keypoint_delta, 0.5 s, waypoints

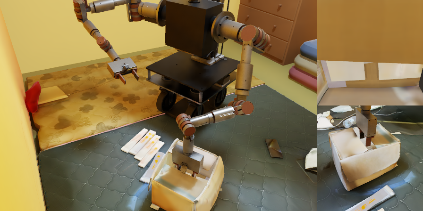R -155 722 1314, 53 32 -78, -83 0 -56, 72. L 139 1028 913, 3 100 5, -85 0 52, 72. Camera 1210, 0 56 83, 100 0 0

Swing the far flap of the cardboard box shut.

R500500500 L487499477490501494502501496
